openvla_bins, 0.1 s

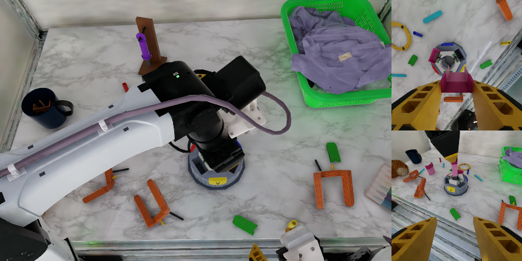R 138 197 500, -33 -47 82, 91 -39 14, 59. L 50 37 563, 26 32 91, 49 77 -40, 45. Camera 696, -5 -45 -89

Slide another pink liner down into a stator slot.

128 128 128 128 128 128 162 117 129 133 128 127 125 0
